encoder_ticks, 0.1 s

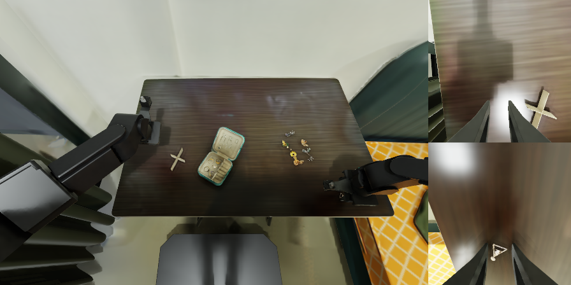R joints -44 60 99 -81 -21 32 26, 380 -397 12, 0 -1 -100, 100 -4 0, 28. L joints 25 -34 -50 89 46 34 -59, 558 230 88, 37 -3 -93, -8 -100 0, 21. Torso joints 21. Base. Camera 221 24 637, 50 0 -87, 0 -100 0
1543,2728,3173,1129,1809,2407,2347,28,2332,1663,1476,3057,2570,2439,1378,21,21,0,0,2048

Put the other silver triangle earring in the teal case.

1544,2727,3173,1132,1811,2407,2343,23,2332,1663,1476,3057,2570,2439,1378,22,21,0,0,2048
